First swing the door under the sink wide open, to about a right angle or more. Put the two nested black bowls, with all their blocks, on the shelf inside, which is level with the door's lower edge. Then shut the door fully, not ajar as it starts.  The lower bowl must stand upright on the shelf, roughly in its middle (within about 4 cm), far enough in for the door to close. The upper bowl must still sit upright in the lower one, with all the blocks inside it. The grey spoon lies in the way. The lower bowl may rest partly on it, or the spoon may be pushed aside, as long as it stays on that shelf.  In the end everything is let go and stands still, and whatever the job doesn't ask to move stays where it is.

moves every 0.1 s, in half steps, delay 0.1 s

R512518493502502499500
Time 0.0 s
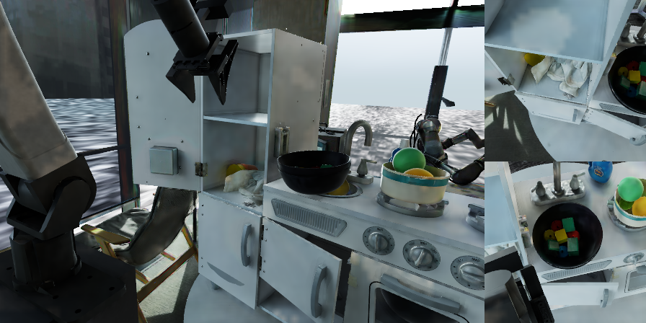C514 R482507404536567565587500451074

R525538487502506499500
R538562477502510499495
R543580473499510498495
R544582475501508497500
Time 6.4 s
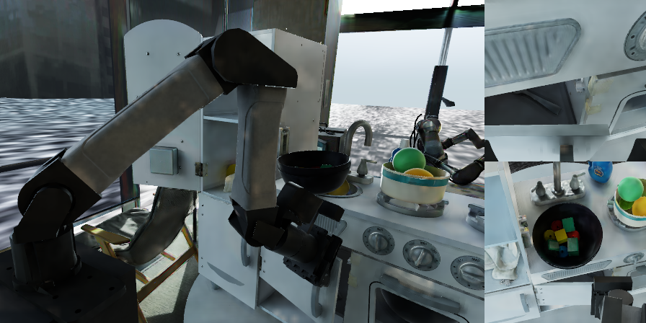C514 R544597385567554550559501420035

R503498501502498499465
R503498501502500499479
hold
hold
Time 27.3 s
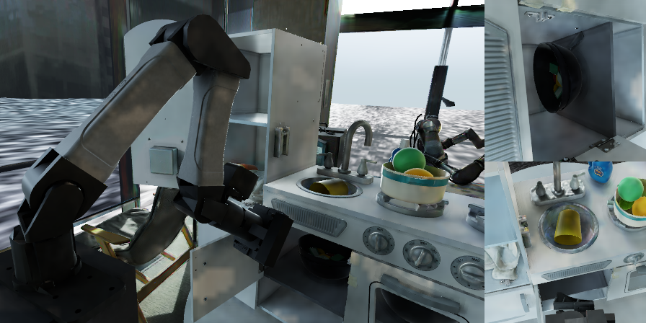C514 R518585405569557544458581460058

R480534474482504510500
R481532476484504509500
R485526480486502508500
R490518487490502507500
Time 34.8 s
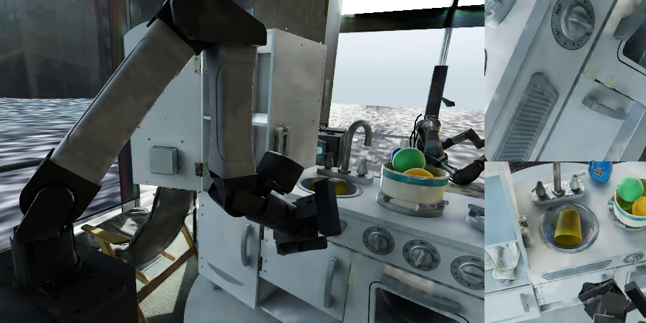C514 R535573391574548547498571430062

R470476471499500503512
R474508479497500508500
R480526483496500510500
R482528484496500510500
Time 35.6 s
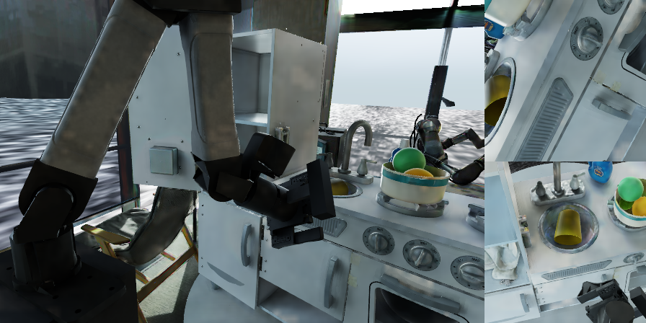C514 R531569388574548547499571430074

R498508494
hold
hold
hold
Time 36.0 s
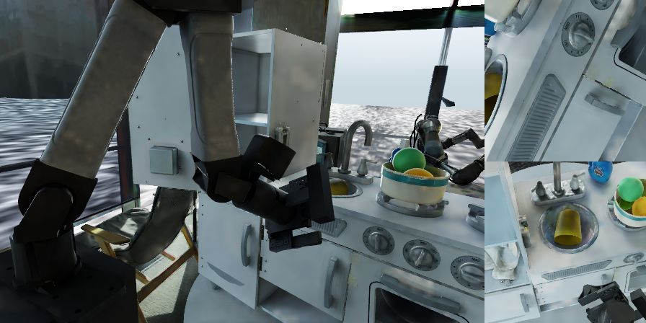C514 R531570388573550547498570429074

hold
hold
hold
hold
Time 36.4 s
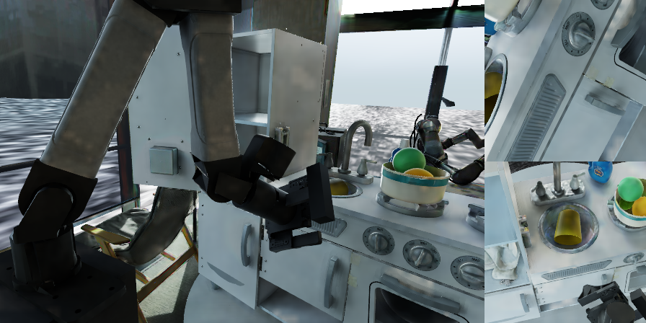C514 R531570388573550547498570429074

hold
hold
hold
hold
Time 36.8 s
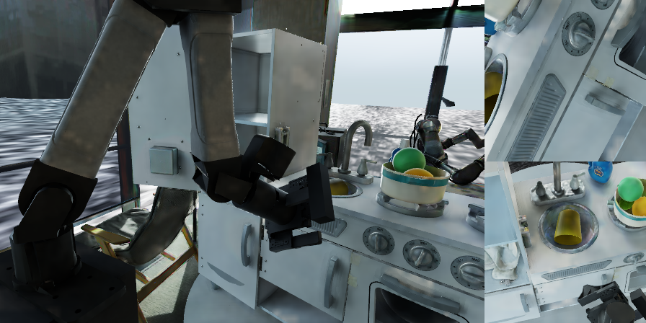C514 R531570388573550547498570429074

hold
hold
hold
hold
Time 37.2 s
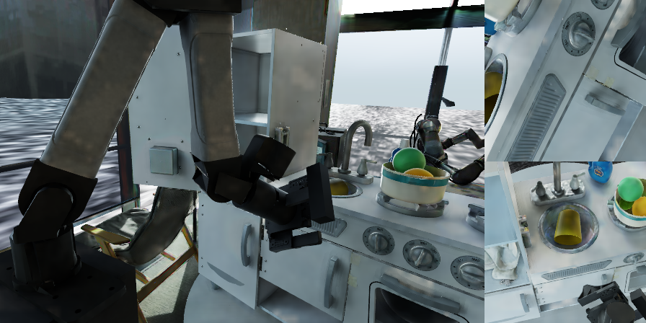C514 R531570388573550547498570429074

done
